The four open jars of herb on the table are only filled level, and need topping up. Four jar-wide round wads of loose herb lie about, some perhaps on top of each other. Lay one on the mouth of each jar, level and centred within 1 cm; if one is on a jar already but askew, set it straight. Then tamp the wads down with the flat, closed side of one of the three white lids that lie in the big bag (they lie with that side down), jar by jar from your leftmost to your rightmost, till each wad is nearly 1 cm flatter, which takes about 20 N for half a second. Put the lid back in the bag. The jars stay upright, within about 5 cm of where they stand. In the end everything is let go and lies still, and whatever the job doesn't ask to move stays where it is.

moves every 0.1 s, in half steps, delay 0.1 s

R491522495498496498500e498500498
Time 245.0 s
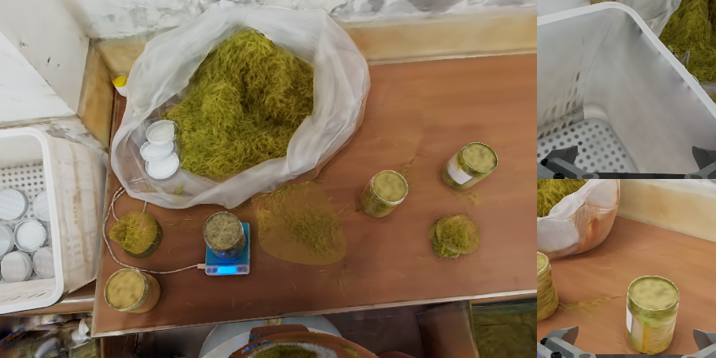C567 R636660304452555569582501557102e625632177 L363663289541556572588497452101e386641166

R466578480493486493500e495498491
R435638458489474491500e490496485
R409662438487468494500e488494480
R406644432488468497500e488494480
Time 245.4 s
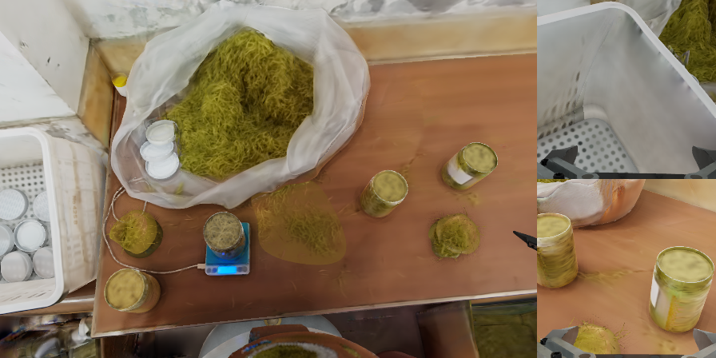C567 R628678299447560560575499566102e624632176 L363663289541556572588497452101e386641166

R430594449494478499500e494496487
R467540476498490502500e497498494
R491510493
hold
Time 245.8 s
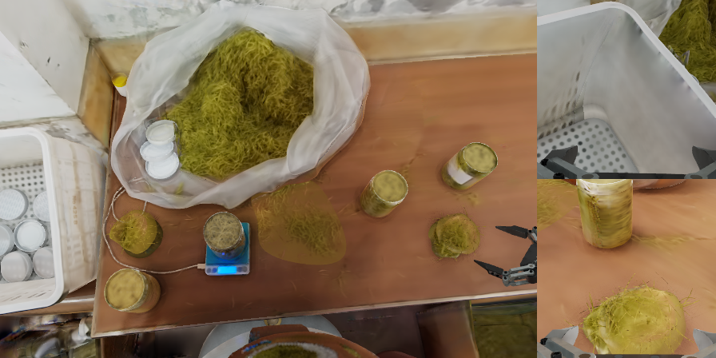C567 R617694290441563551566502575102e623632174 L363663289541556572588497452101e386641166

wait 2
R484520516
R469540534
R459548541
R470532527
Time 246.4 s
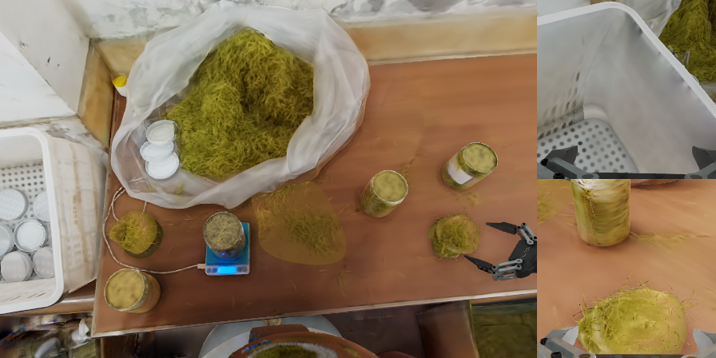C567 R613699295441563551566501575102e624632176 L363663289541556572588497452101e386641166

R478520513
R484514512
R485510510e507494509
R491506507
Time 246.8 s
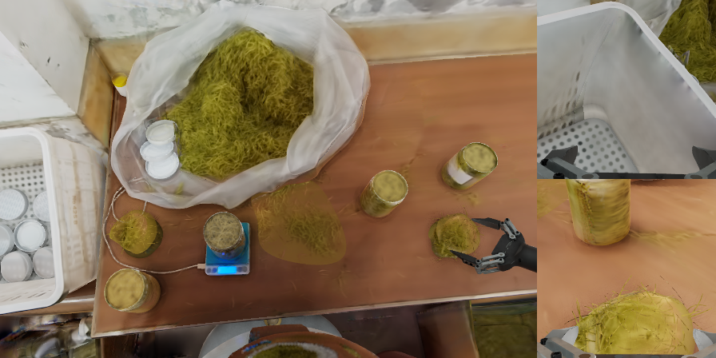C567 R610704298441563551566502575102e626633179 L363663289541556572588497452101e386641166

R494504501500500500460
R496502499500500500460
R496500499500500500460
R498500500500500500460
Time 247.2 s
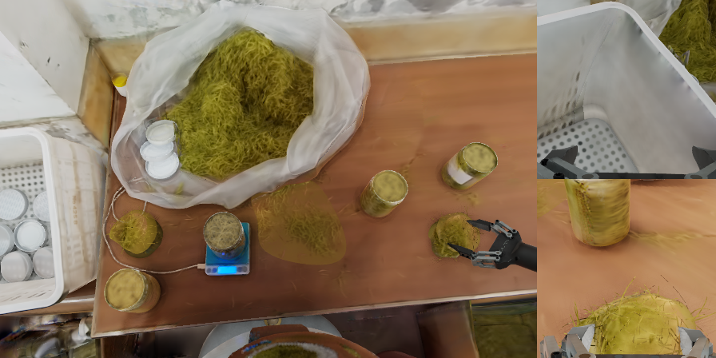C567 R609704299441563551566501575074e626632179 L363663289541556572588497452101e386641166

R498500500500500500460
R498500500500500500460
R498500500500500500460
R503456508
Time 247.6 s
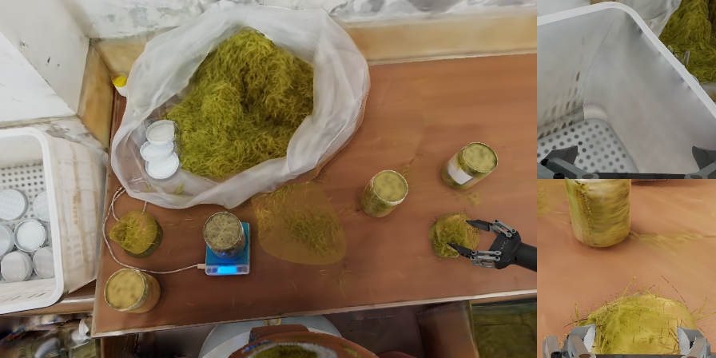C567 R609704299441563551566501575072e626632179 L363663289541556572588497452101e386641166

R506412517
R511388538
R512394548
R508438533
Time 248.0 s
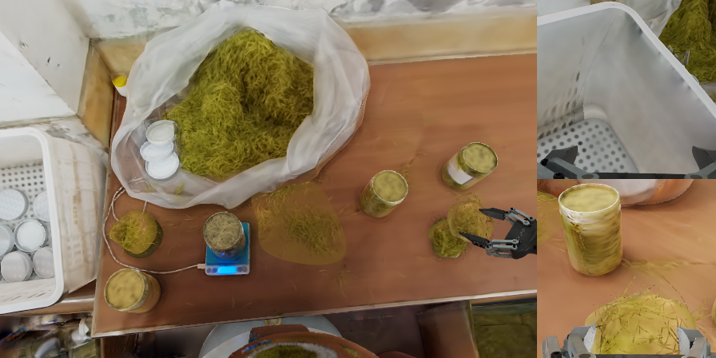C567 R610688303441563550566502575072e627631180 L363663289541556572588497452101e386641166

R504478513
hold
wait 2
R512480532
R522458565
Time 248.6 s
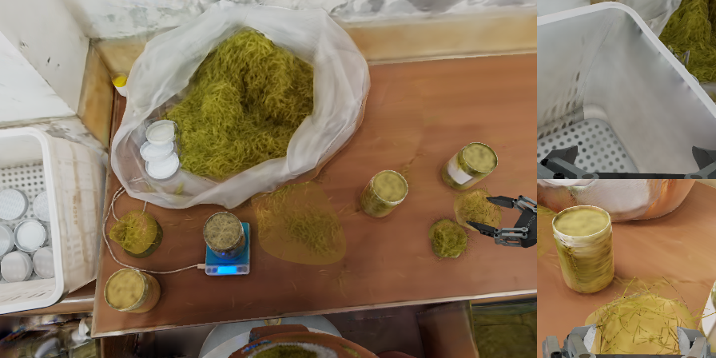C567 R611683307441563550566502575072e630629185 L363663289541556572588497452101e386641166

R525444586
R528446584
R528448584
R528448584
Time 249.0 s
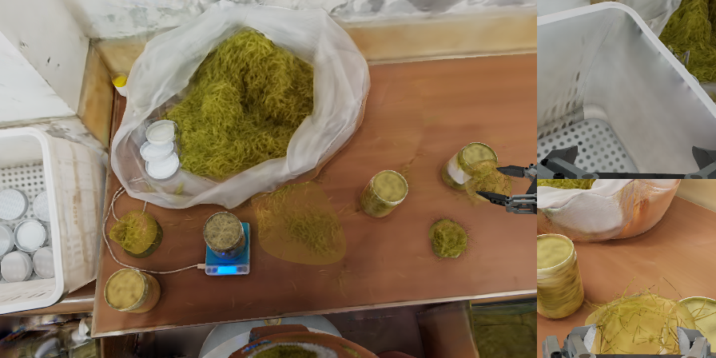C567 R615673322440563550565502576072e636625198 L363663289541556572588497452101e386641166

R526482578
R525516570
R521526543
R513540522
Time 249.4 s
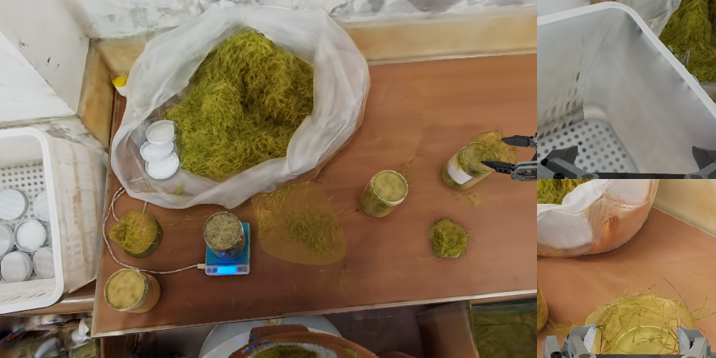C567 R619670337440562551565501576072e640618213 L363663289541556572588497452101e386641166

R506562513
R503558504
R502534500
R502518502
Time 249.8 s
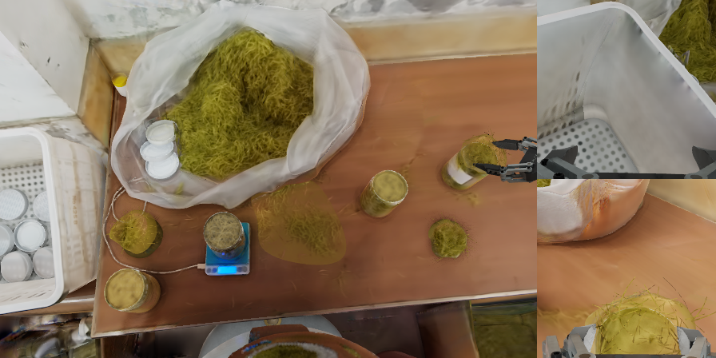C567 R620680339441563551566501575072e641616217 L363663289541556572588497452101e386641166

R500512500
R500506500
R500500502500500500530
R500500502500500500530
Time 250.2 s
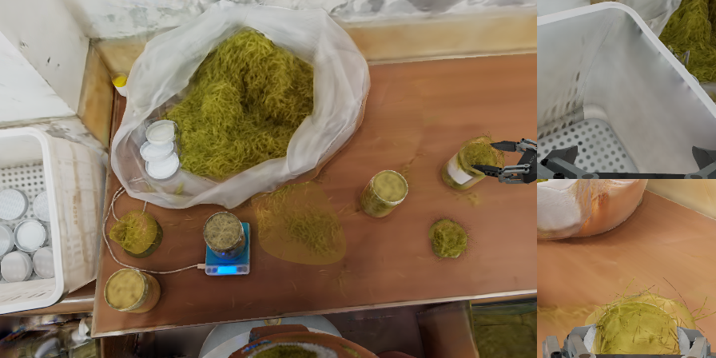C567 R621682339441563551566501575073e641615217 L363663289541556572588497452101e386641166

R500500502500500500526
R500500502500500500510
hold
hold
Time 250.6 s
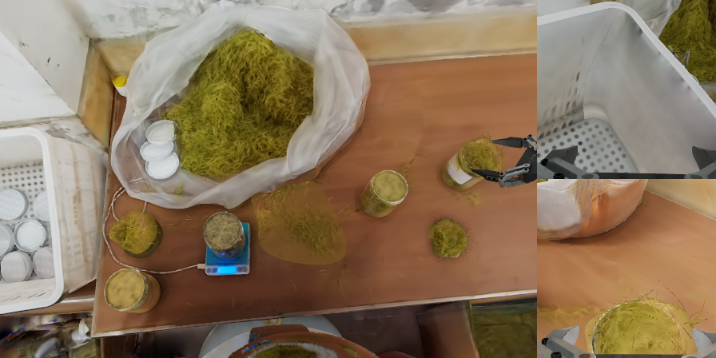C567 R621682339441563551566502575101e641615217 L363663289541556572588497452101e386641166

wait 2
R499466492500496500500
R498430484500492500500
R496414469502482500500
R494424453502472500500
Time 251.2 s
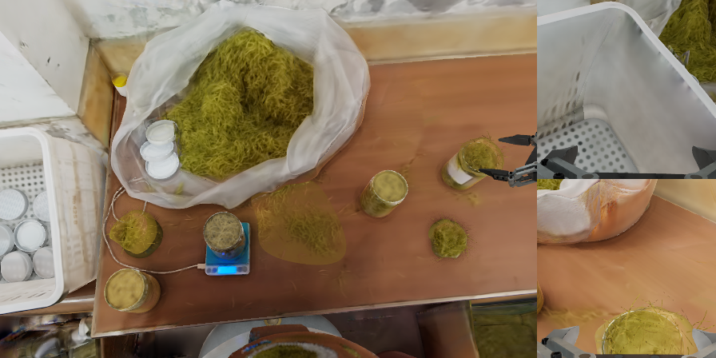C567 R620674336438563546562503579101e641616216 L363663289541556572588497452101e386641166

R499434445502470500500
R501434446502472500500
R502460470502484500500
R503486494
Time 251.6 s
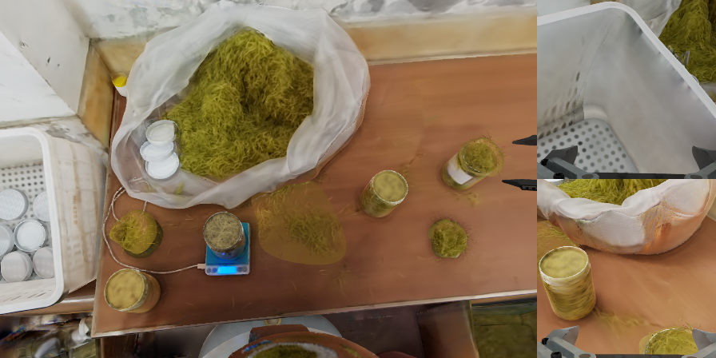C567 R619661325430563534545502589101e641616216 L363663289541556572588497452101e386641166

hold
hold
hold
hold
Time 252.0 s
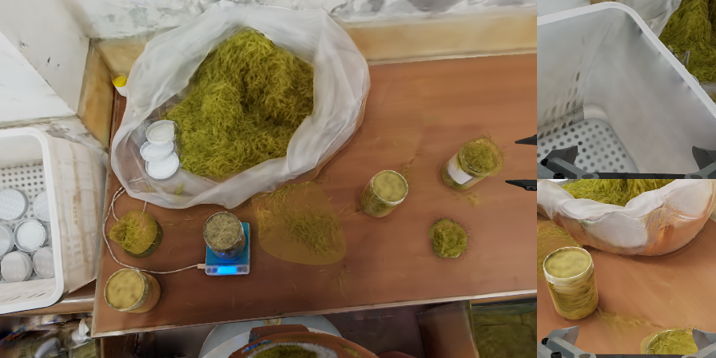C567 R620661325430563533544502590101e640616215 L363663289541556572588497452101e386641166

R502530482e498506484
R508602437498500498500e493516443
R504674373497500496500e483522397
R487692329e472514373
R467656331498500504500e466500383
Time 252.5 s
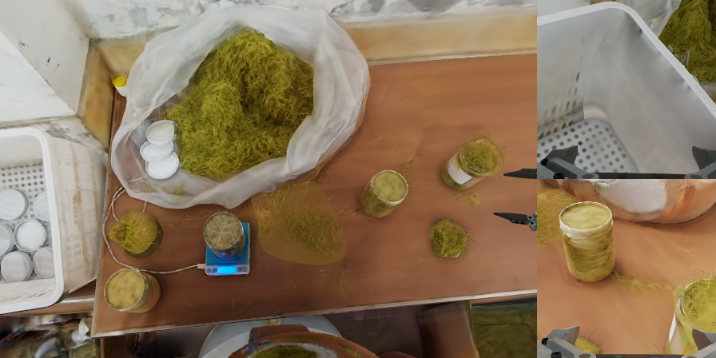C567 R621683309431564534544500590101e638619204 L363663289541556572588497452101e386641166

R467594381499500506500e474494422
R479536445e488496468
R491506489
hold
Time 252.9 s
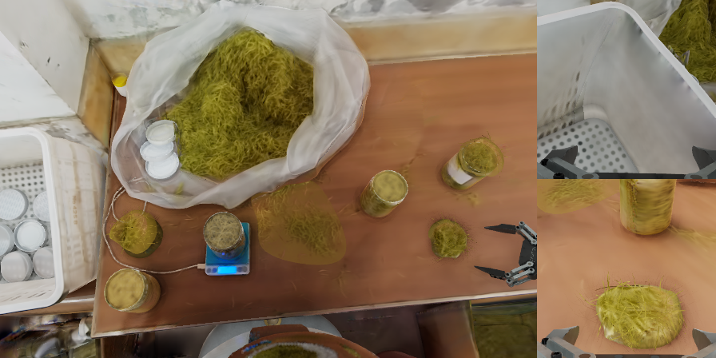C567 R617700289430563534545502590101e634618189 L363663289541556572588497452101e386641166

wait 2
R480514512
R463530522
R451538522
R453538522
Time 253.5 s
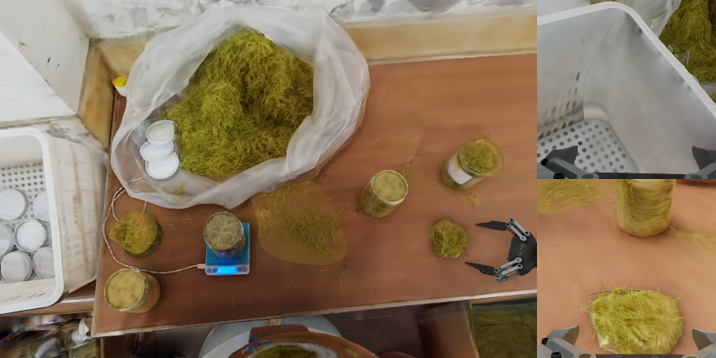C567 R612703293430563534545501589101e635618191 L363663289541556572588497452101e386641166

R464530518e510490530
R472522511e509490523
R484514502
R490510499
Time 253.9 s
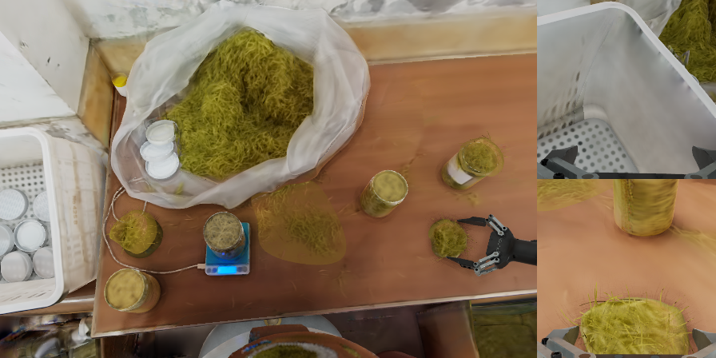C567 R606709296430563534545501590101e637617196 L363663289541556572588497452101e386641166

R496504499500498500460
R498502500500498500460
R500500500500500500460
R500502498498500500460
